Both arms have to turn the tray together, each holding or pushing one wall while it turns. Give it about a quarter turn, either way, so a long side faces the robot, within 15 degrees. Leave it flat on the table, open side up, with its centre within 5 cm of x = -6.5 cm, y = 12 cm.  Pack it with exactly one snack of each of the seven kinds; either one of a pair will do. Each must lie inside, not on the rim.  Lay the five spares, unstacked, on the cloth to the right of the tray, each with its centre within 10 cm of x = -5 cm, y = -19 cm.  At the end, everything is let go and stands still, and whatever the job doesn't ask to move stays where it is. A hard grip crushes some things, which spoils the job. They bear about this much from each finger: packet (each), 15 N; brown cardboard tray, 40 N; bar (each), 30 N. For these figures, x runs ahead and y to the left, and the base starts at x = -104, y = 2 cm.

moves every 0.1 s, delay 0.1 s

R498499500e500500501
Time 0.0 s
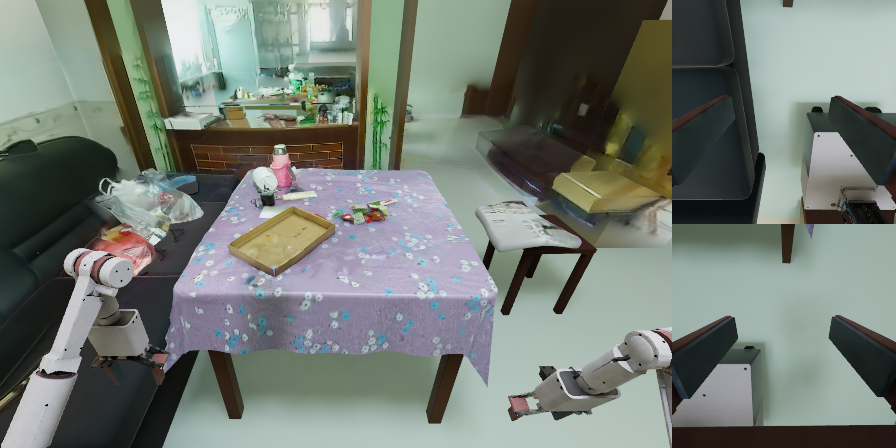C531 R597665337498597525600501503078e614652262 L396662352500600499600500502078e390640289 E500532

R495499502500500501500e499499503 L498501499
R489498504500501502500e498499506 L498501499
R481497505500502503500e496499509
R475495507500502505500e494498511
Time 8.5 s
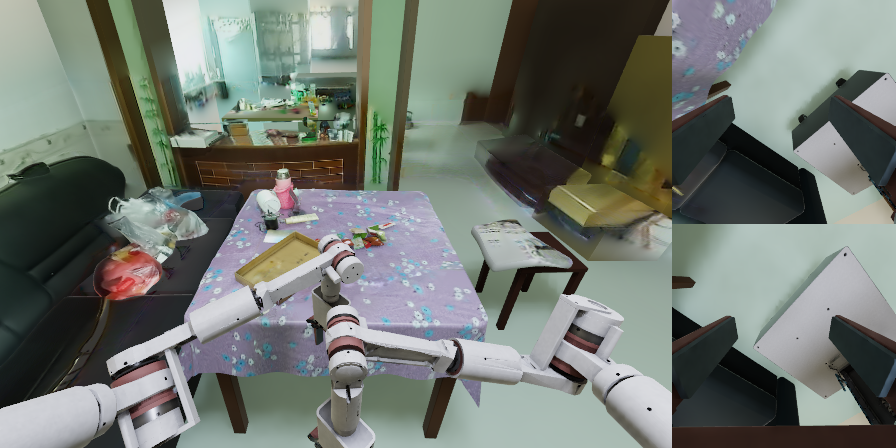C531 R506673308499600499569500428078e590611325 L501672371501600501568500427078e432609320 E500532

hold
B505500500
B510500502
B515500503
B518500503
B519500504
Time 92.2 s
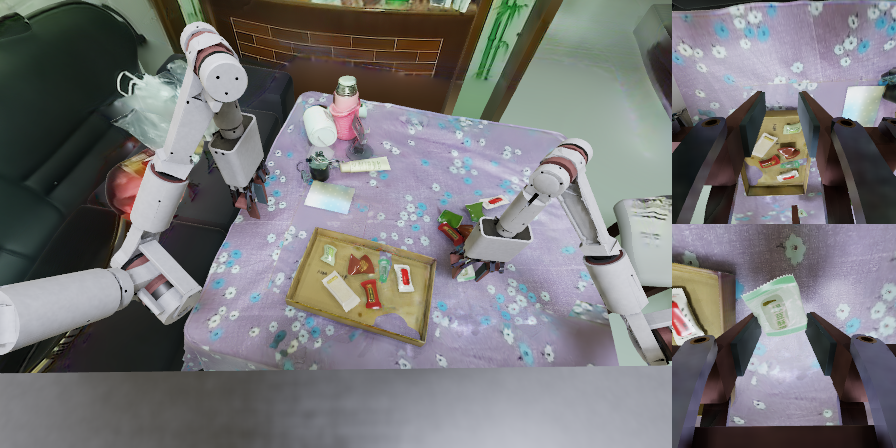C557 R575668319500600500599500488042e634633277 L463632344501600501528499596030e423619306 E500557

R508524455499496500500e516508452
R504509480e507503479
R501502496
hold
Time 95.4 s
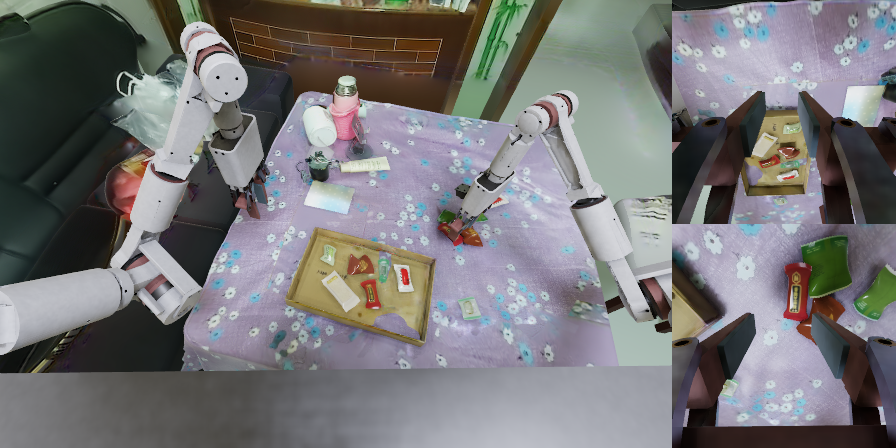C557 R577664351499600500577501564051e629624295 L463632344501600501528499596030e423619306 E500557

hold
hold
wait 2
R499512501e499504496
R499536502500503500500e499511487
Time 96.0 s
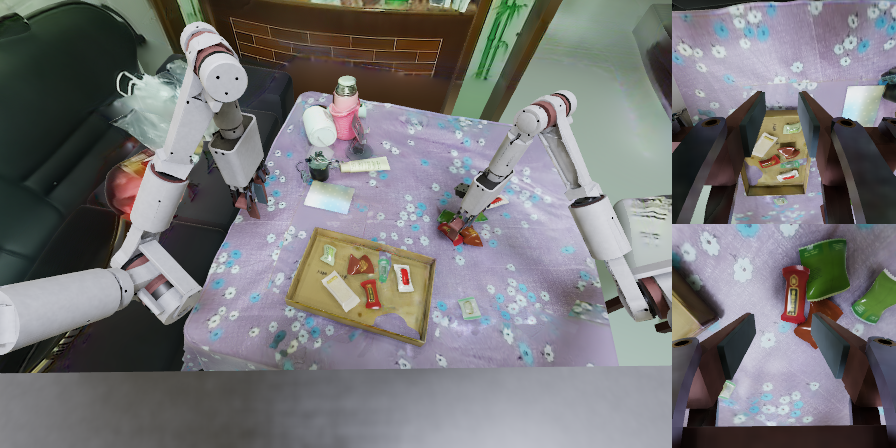C557 R577665353499600501576500565051e629625294 L463632344501600501528499596030e423619306 E500557

R500542499499504500500e499513484
R501523497e499507491
R500505498
hold
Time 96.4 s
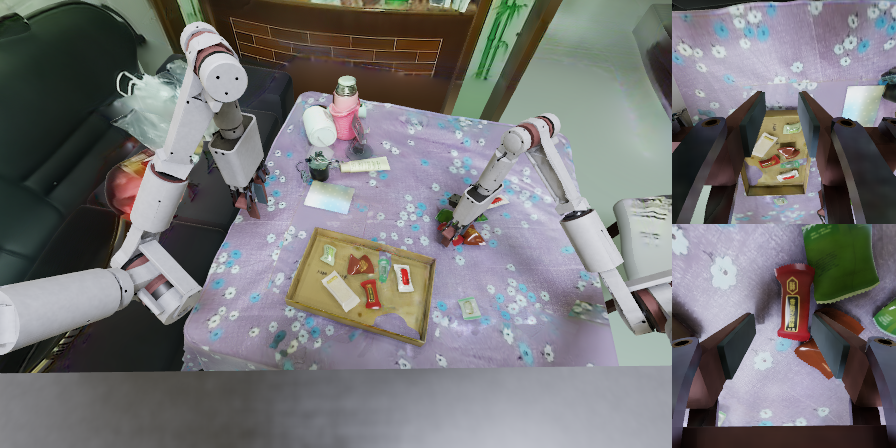C557 R577676353499600500578501562051e628628291 L463632344501600501528499596030e423619306 E500557

hold
hold
R500500500500500499495
R500500500500500499495
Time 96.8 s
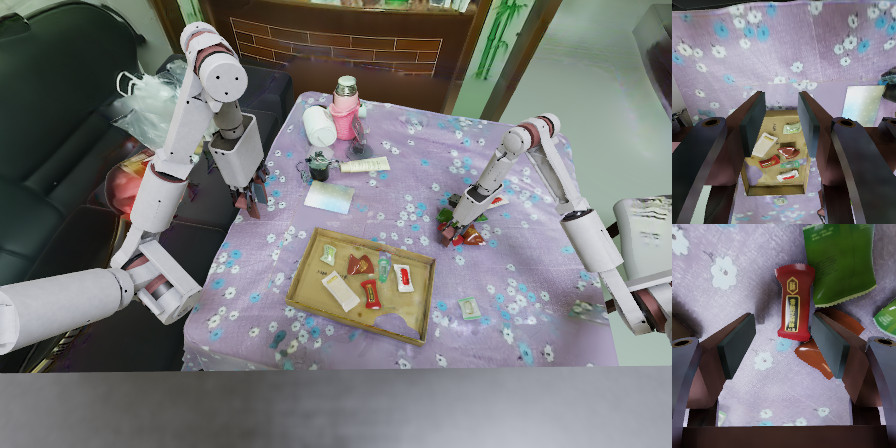C557 R577676353499600500578501562051e628628291 L463632344501600501528499596030e423619306 E500557

R500500500500500500490
R500500500500500500490
R500500500500500500490
R500500500500500500490
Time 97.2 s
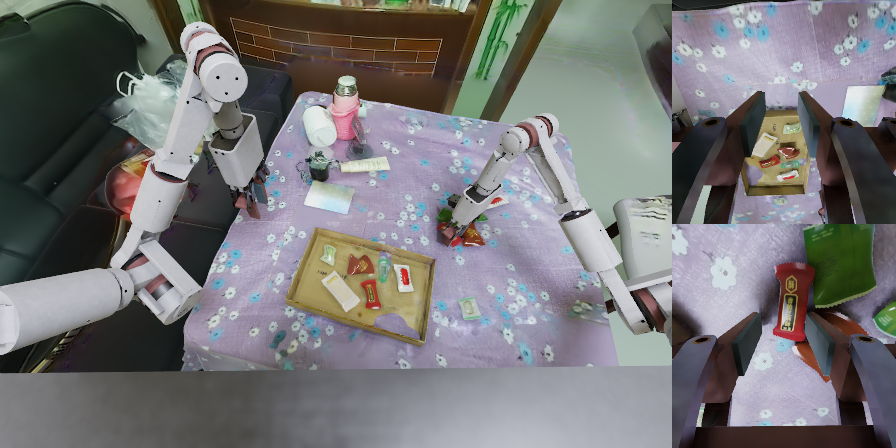C557 R577676353500600500578500562038e628628291 L463632344501600501528499596030e423619306 E500557

R500500500500500500490
R500500500500500500490
R500499500500500500490
R500499500500500500490
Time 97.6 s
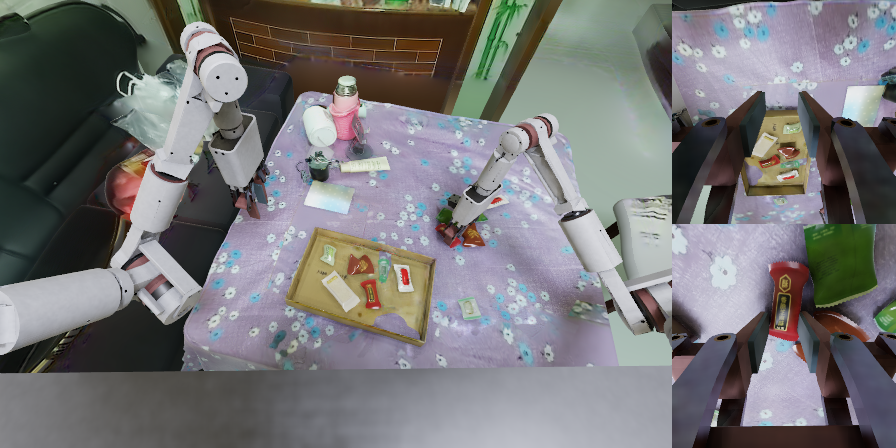C557 R577676353500600500578500562024e628628291 L463632344501600501528499596030e423619306 E500557

R500500500500500500491
R500500500500500500493
R500499500500500500495
R500500500500500500495
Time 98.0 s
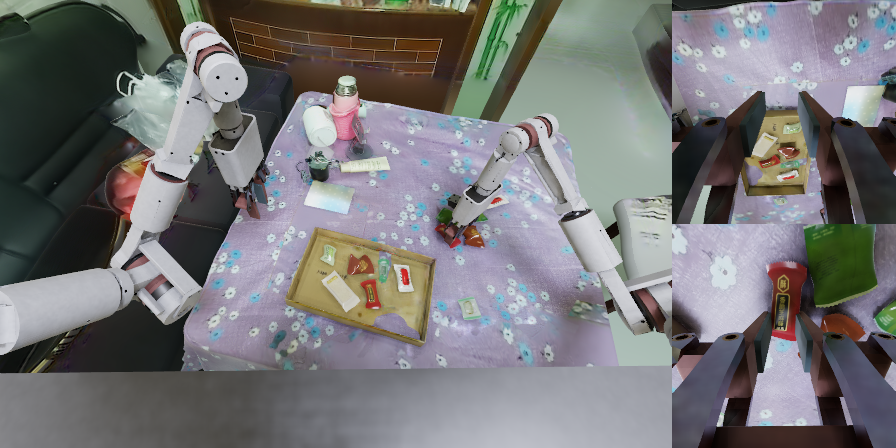C557 R577676353500600500578500562022e628628291 L463632344501600501528499596030e423619306 E500557

R500500500500500500505
R500487500
R500475500
R507469494501499501500
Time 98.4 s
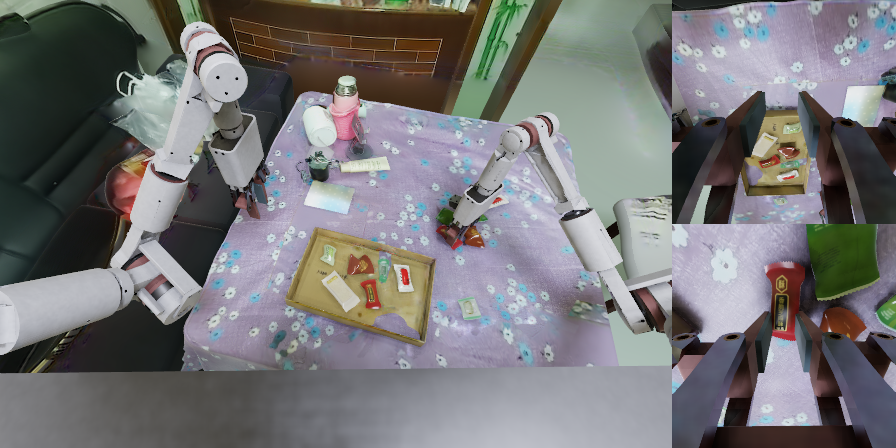C557 R577672352500600499578501562021e629627291 L463632344501600501528499596030e423619306 E500557

R513467488501498501500
R521472483500497500500
R524476480
R526478478501498500500
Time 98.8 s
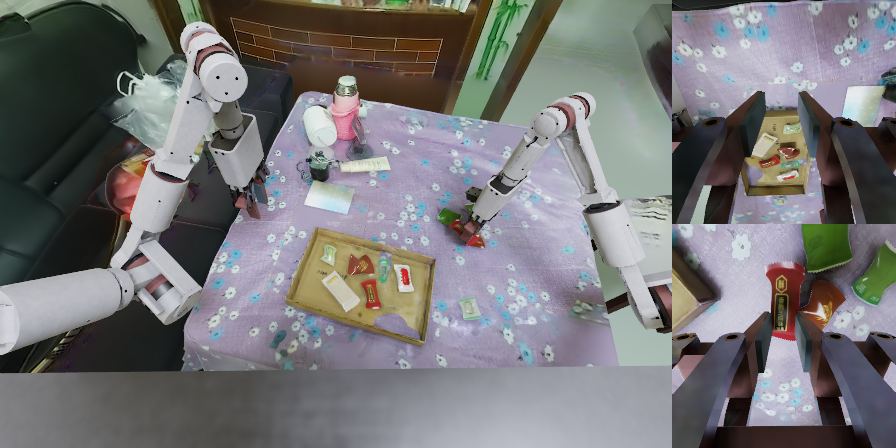C557 R583661346499600499576501565021e633624292 L463632344501600501528499596030e423619306 E500557

R526478477501497500500
R516488487
R504497498
hold
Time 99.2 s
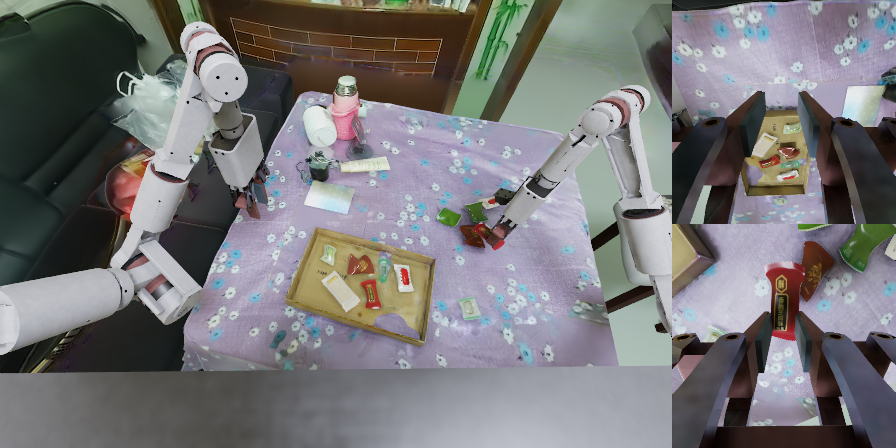C557 R591654340499600500575500567021e641623287 L463632344501600501528499596030e423619306 E500557

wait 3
R506507495e507502491
R522526482e524506466
R540544465e541507438
R549548453e549500423
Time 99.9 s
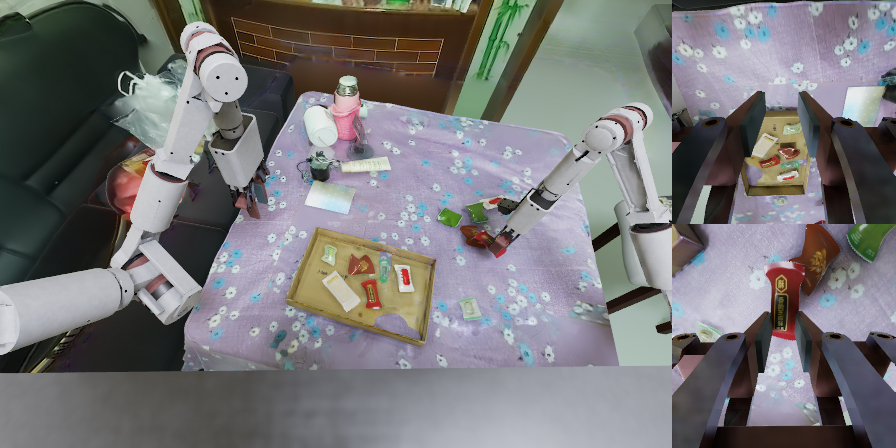C557 R596661336498600501574501567021e646624279 L463632344501600501528499596030e423619306 E500557

R546540451498499499500e544492429
R532525464e529490451
R514510484e512494480
R503502496
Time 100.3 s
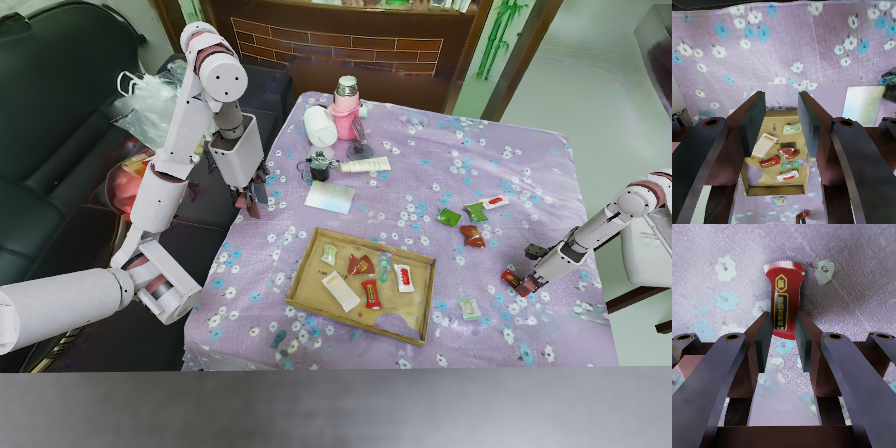C557 R612675320499600499574501567021e661623255 L463632344501600501529499596030e423619306 E500557

R501499500
hold
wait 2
R500499500500500500538
R500498500500500500538
